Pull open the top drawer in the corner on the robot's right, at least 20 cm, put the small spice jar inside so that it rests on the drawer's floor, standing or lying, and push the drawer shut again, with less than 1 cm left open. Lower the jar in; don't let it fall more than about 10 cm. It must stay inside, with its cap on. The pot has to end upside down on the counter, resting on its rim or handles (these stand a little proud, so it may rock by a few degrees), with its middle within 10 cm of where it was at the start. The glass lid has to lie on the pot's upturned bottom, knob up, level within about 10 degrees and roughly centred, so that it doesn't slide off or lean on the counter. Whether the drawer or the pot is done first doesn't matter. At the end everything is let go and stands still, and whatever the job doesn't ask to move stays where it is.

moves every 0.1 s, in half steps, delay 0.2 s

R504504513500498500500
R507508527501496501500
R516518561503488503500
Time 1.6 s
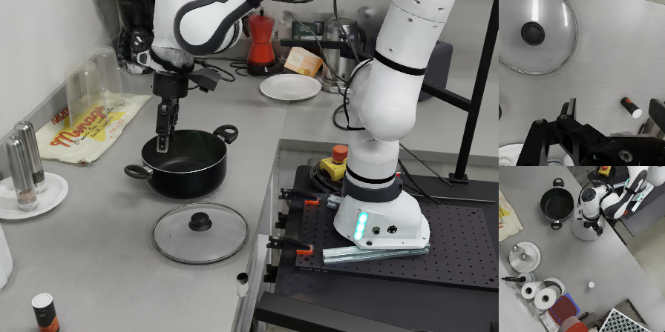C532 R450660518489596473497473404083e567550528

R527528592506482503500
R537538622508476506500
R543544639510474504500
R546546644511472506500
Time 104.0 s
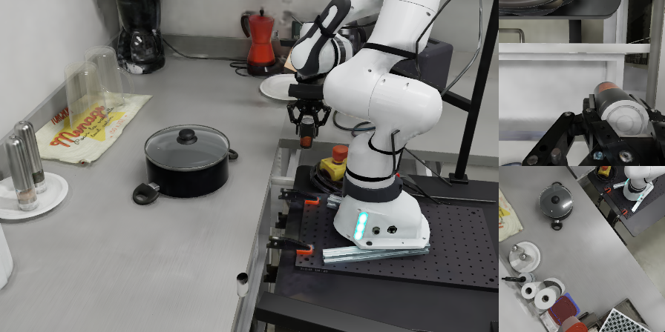C532 R540718638497599485402499518041e584570576

R503510497
R506524497
R510552496
R511582494
R504580499
R499592501
R499598504
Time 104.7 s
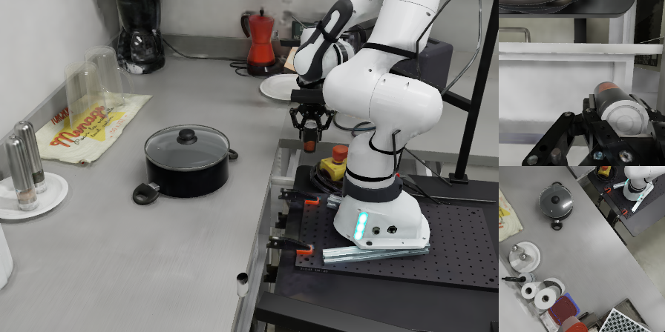C532 R543723637499599484401502517041e584572578

R500598506
R501604504
R504608504
R503596506
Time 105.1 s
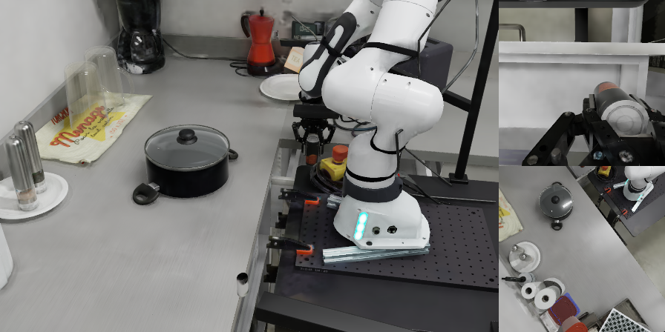C532 R545735636499599484401502517041e586580585

R504600504
R507602504
R506588503
R507594501
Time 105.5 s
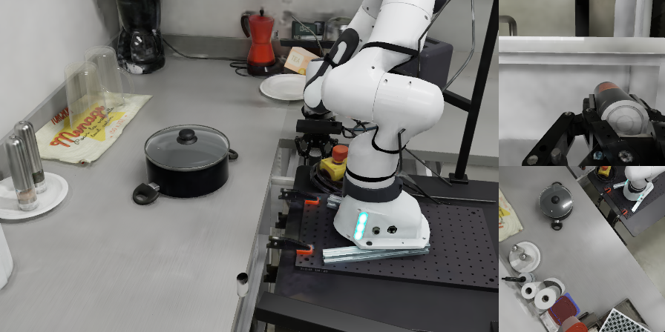C532 R548747636499599483401502517041e587588591

R508592500
R507584501
R504580499
R500572500
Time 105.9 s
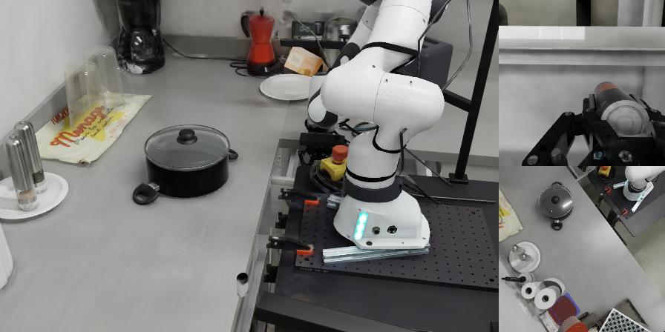C532 R551758636499599483401501517041e587597596

R500564500
R497554500
R496546499
R494542500
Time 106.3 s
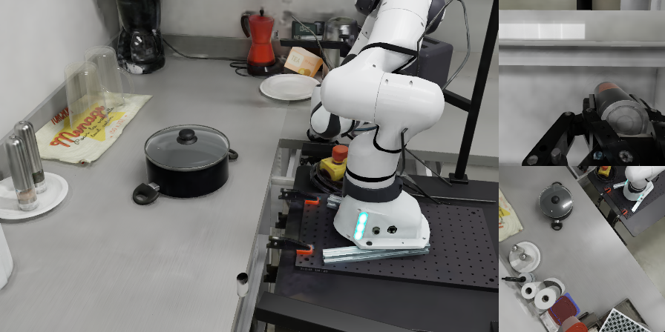C532 R552766635498599483401501517041e587604599

R493538499
R493536499
R493536496
R493536496
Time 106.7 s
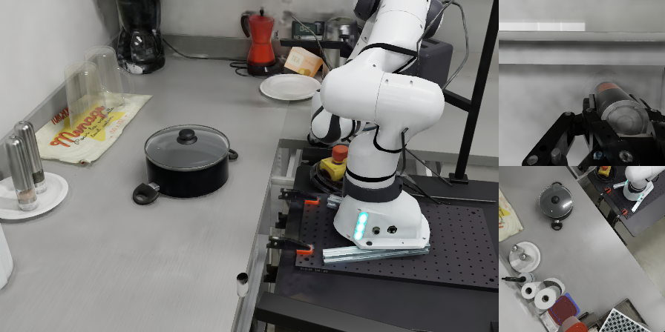C532 R553770636498599483402501517041e587607600

R493532496
R493526496
R493520496
R494518494
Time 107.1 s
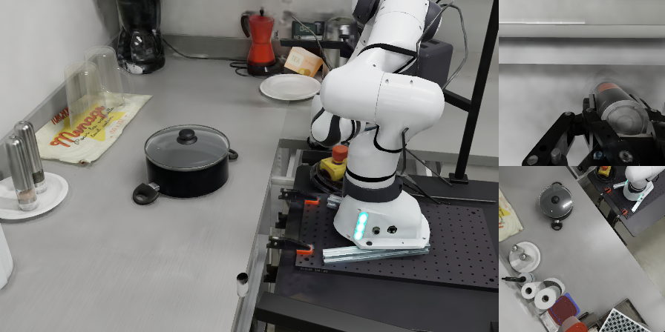C532 R553773636498599483402501517041e586609601

R494516494
R493514493
R494510494
R497504497
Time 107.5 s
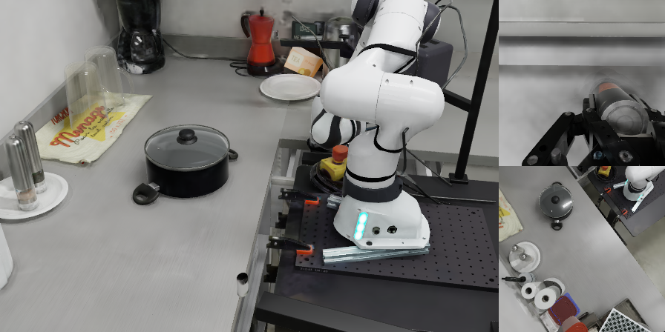C532 R552774636497599484402500517041e586611602

hold
hold
R500500500500500500517
R500500500500500500517
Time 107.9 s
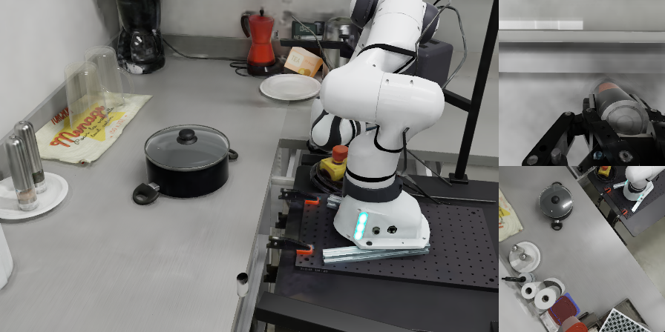C532 R552775635497599484402500518041e585611602

R500500500500500500517
R500500500500500500517
R501500499500500500510
hold
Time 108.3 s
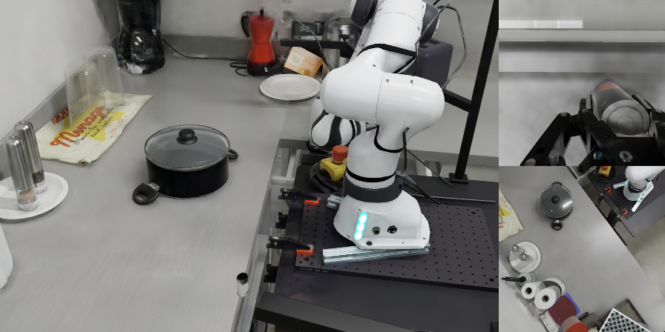C532 R552775635497599485402500518052e585611602

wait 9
R500484500
R500468500
R499434499
R499402496
R494374486493500499500
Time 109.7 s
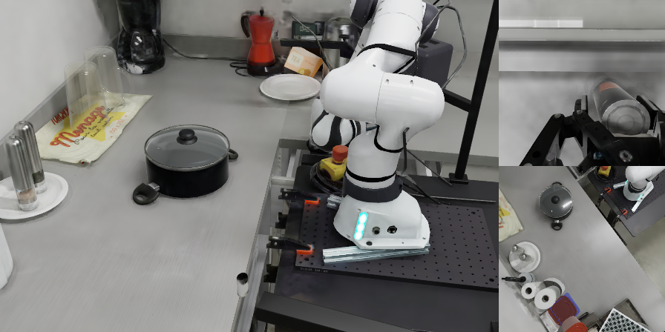C532 R552775636497599485402500517058e585610601

R494358472487500496500
R489352458479498493500
R481352445475496494500
R483370424467494493500
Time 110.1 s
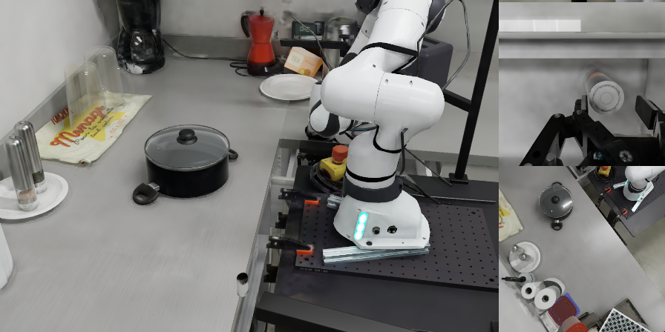C532 R550761638497599485402499518058e587601598

R486386407462494496500
R493418391459494496500
R498442385458494500500
R503466387459494502500
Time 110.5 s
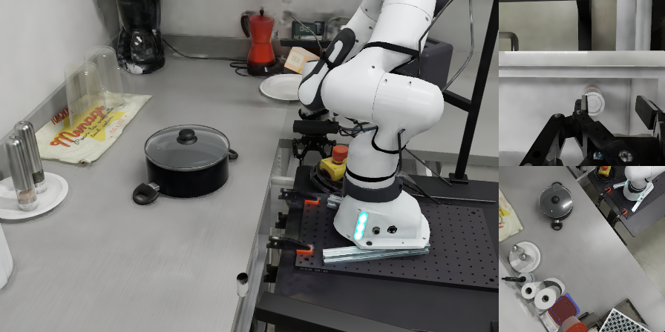C532 R546745630500596472402506517058e587589592

R503480390460494503500
R500498415469494503500
R493514439477494503500
R489528458483496503500
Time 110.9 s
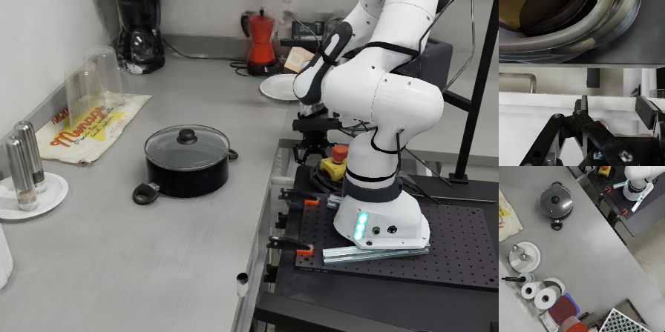C532 R547742616504590456402511514058e587587590

R489538469486496500500
R493538482490494499500
R494534492492494497500
R497522506497496497500
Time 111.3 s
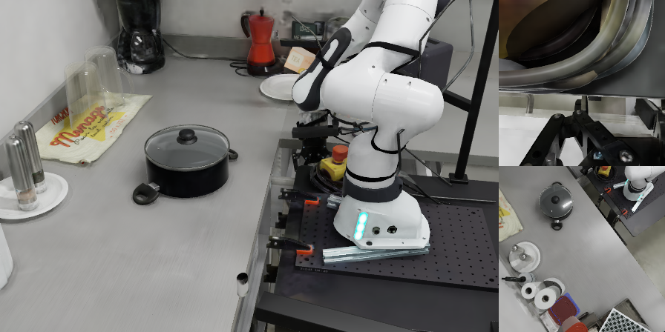C532 R546747609504587450401512512058e587591592

R501512516501496496500
R507504535508496494500
R511500551516496493500
R513500564523496491500
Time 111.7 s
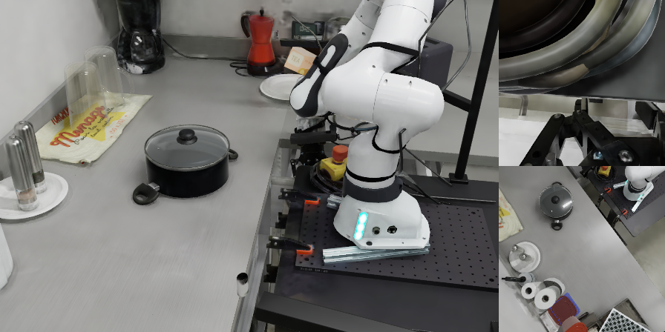C532 R545750609506586450401513511058e586594595

R517500576528496489500
R521498589534496486500
R524496595537496486500
R526494593538498484500
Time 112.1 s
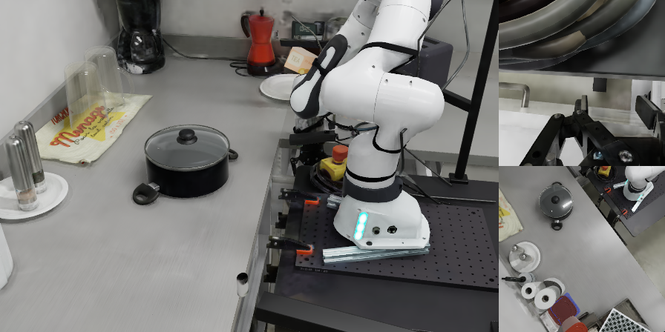C532 R547752615510590457402516510058e583593595

R526492590535498484500
R527492586535498484500
R527490583534498483500
R528490582534498483500
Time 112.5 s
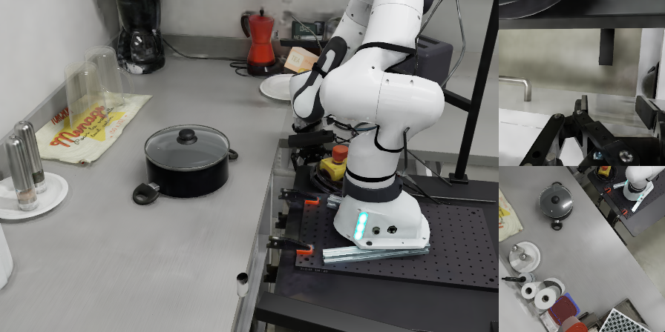C532 R549753626517595473403521512058e578591595

R528488582534498483500
R527488583535500484500
R527488583535500484500
R527494581535500484500
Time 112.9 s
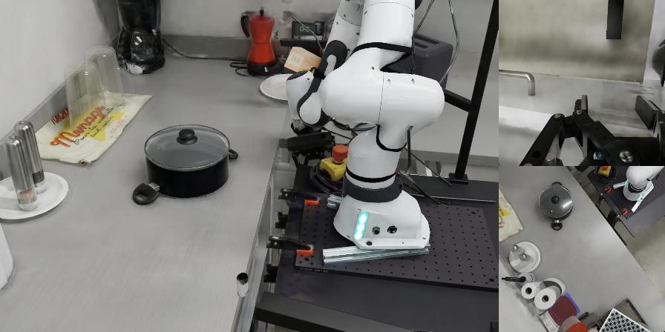C532 R552754635524596489405526515058e572591596

R527502578535500484500
R527512575535502484500
R526524571534502486500
R523534568535502487500
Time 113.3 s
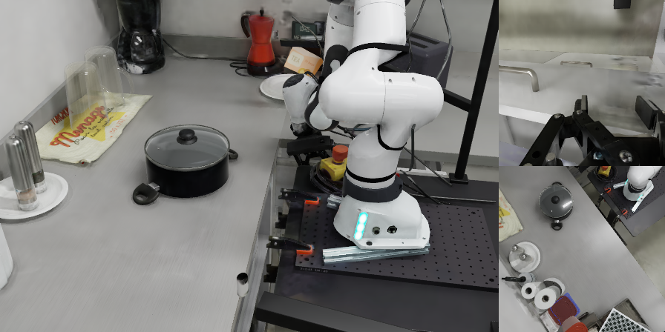C532 R554754643531595505406529519058e565591597

R521542566534502489500
R520546565534502489500
R519548566534502489500
R519544569534504489500
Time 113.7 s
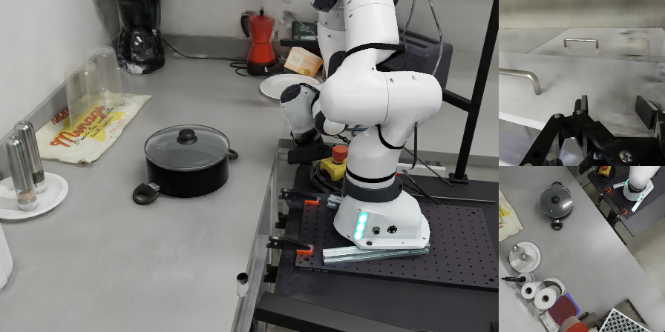C532 R557757649536591519408532524058e559594598

R519540569532504487500
R516528561525502489500
R514522559523502489500
R514518554521502490500
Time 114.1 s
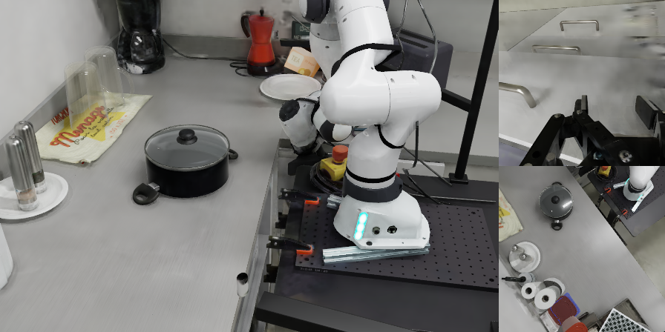C532 R559764654540586532410531531058e553602601

R513514547517502491500
R513512544517502491500
R513512541514500491500
R513512541514500491500
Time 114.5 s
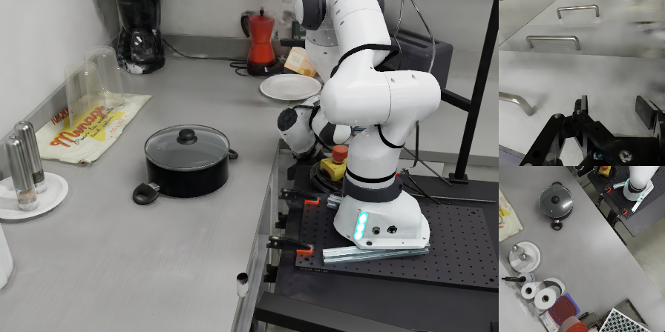C532 R560767658543582538411531534058e551606602

R511510540514500491500
R511510540514500491500
R513510538514500491500
R510506533510500493500
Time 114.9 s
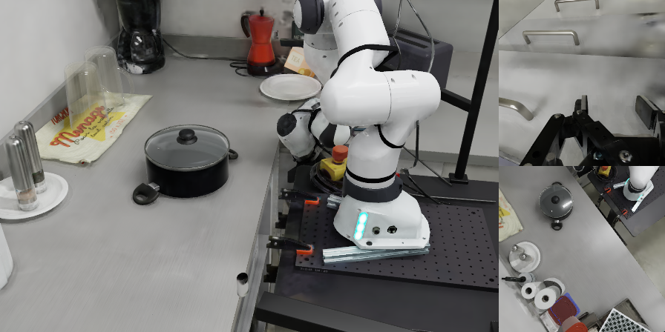C532 R561768661544579542412530536058e550609603

R509504528508500494500
R509500525506500494500
R507498524506500494500
R507498521506500494500
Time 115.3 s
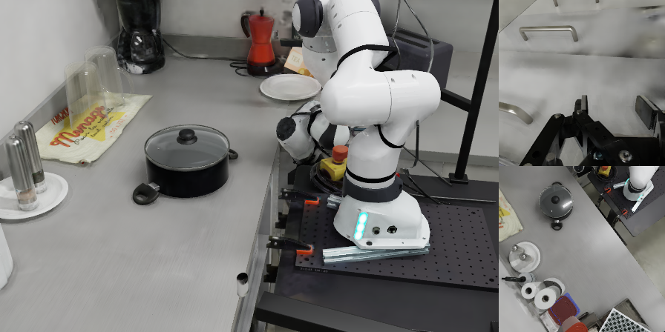C532 R562770663545578544412530537058e550611603

R507498521506500494500
R506498520504500496500
R507498516
R504498510
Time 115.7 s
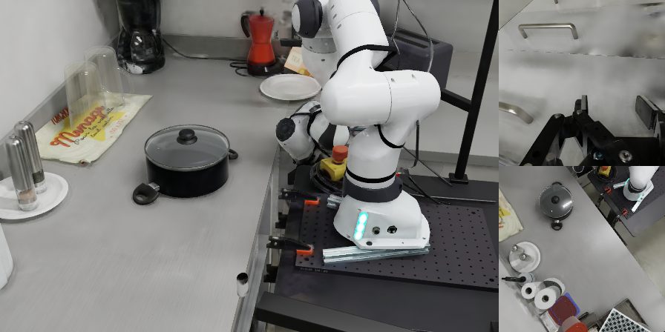C532 R562770663546577545412531537058e550611603

R503492500499500499500
R500488492494500500500
R496478470486500503500
R490466451480500506500
R483444429472500509500
R476422408463500511500
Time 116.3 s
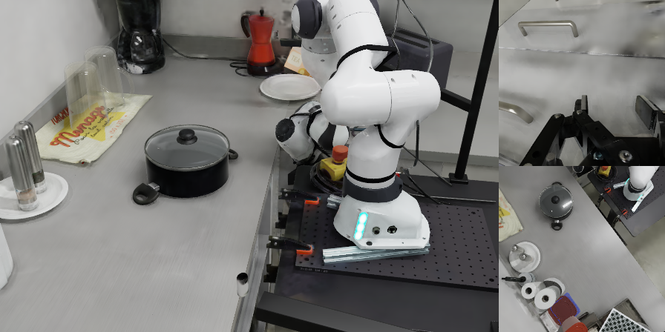C532 R562770664546576545412531536058e550611603

R473392402459500513500
R469368404459498513500
R466352410460498514500
R472384421470498513500
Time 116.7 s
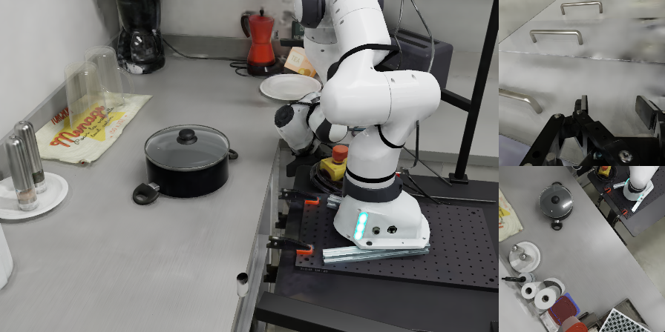C532 R560762659545582536412534533058e551603600

R472384421470498513500
R474398421472498511500
R474402424472498511500
R481426436479498510500
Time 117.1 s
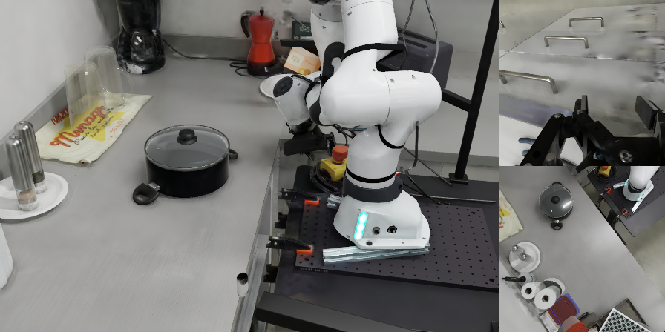C532 R556746654542587526411534529058e555587594

R490448445484498507500
R496470451489498506500
R497484455490498504500
R496488459490500504500
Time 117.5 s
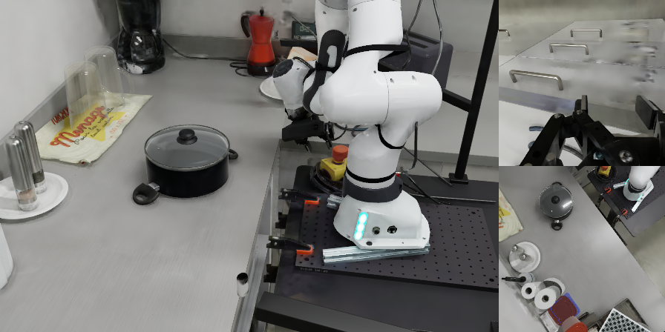C532 R554737651539590520410534526058e558580588

R494488463492500503500
R494486469493498504500
R497488480
R500490489
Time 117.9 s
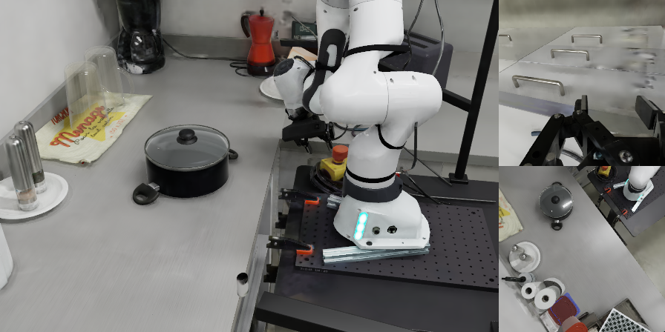C532 R553736647538591517409534525058e558578587

R499496496
hold
R496506504
R496506504
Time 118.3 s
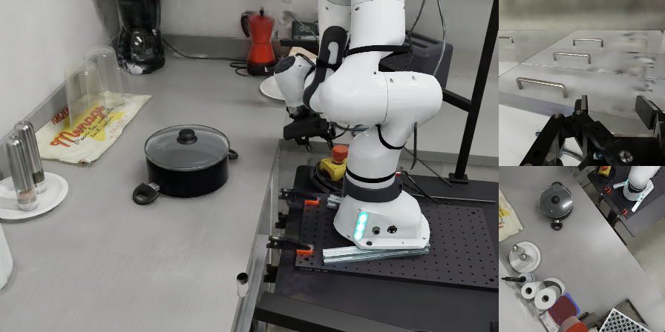C532 R554734645538591516409534524058e559576585

R499506504
R499506504
R499506504
R500506503
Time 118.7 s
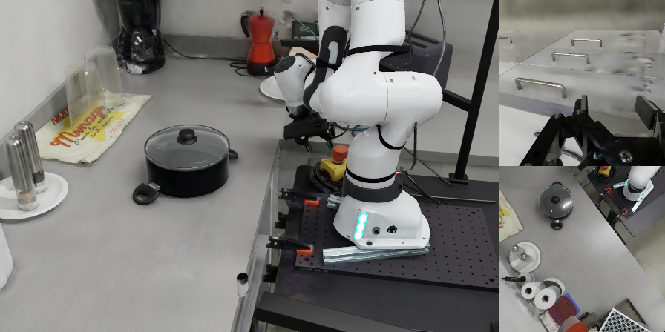C532 R553734645537591516409533524058e559576585

R500506503
R500506503
R501506504
R500506506
R500504506
R500502506
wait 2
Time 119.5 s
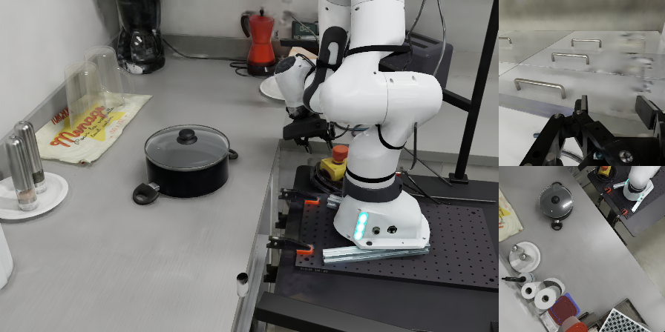C532 R553735645537591516409533524058e559576586

hold
hold
hold
hold
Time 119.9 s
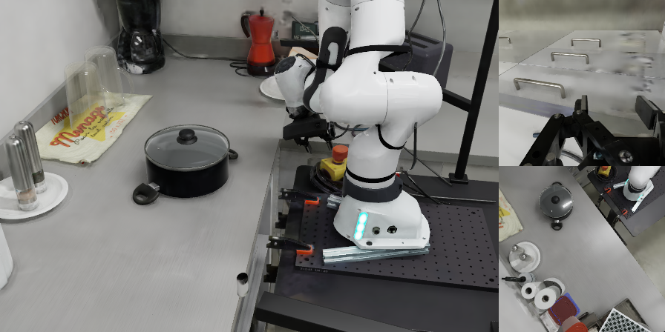C532 R553735646537591516409533524058e559577586

hold
hold
hold
hold
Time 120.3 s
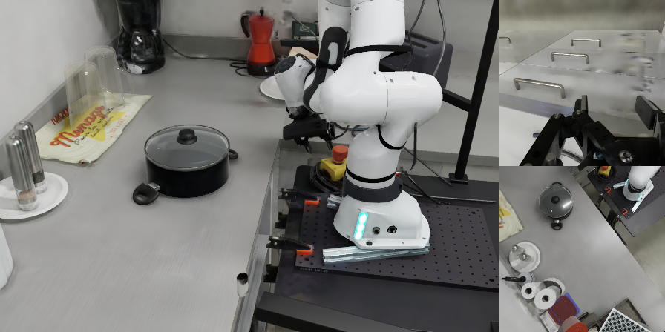C532 R553735646537591516409533524058e559577586

hold
hold
hold
hold
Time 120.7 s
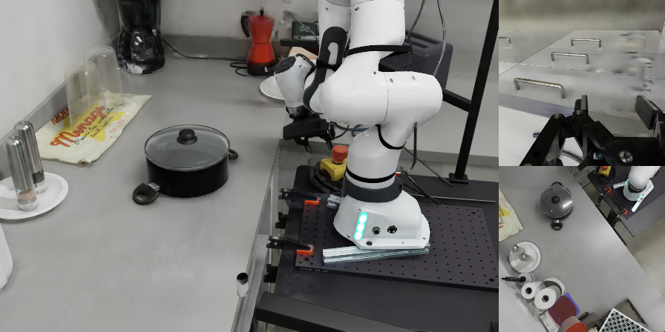C532 R553735646537591516409533524058e559577586

hold
hold
hold
hold
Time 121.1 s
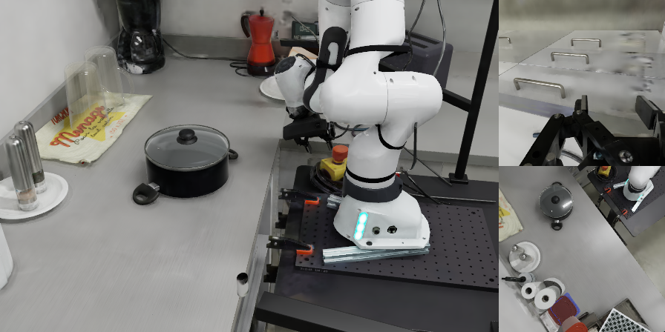C532 R553735646537591516409533524058e559577586

done
